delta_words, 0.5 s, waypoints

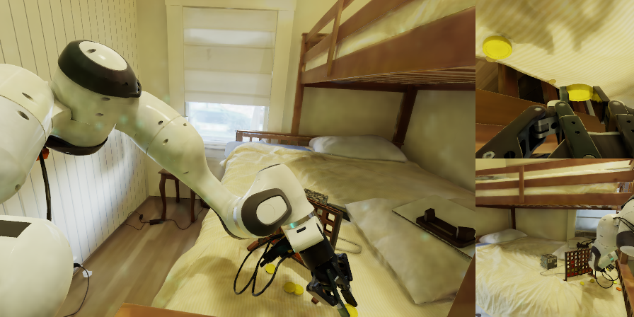R 265 449 384, 51 76 -39, 74 -17 65, 30. Camera 641, 2 30 95, 100 -5 0

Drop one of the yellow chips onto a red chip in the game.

R left 23 up 95 away 37 tipaway 31 cw 25 tipleft 3 close 30
